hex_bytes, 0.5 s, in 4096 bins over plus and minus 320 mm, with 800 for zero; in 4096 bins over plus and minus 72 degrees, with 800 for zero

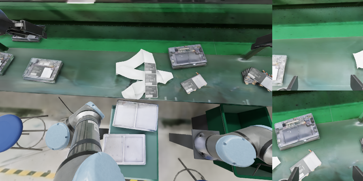R 479 366 296, 6 90 43, 98 2 -19, 88. L -403 322 348, 3 88 48, 100 1 -9, 87. Camera 753, -3 94 34, 100 4 0

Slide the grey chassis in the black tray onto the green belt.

7F67C08B57DC7D289B00080080080080080080000A
